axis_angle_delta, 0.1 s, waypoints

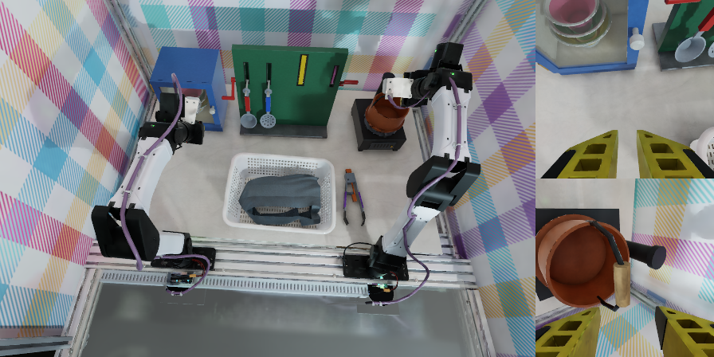R 497 -371 275, 65 5 -76, 76 6 65, 44. L 357 283 212, 64 -7 -76, -10 -99 0, 14. Camera -182 30 944, 46 2 -89, 5 -100 0

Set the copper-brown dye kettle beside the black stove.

right position: 1.3 -0.1 -1.5; rotation: 0.14 0.88 -0.45 0.9; gripper: 4.4
left position: 0.0 0.1 0.0; rotation: 0.18 0.33 0.93 0.4
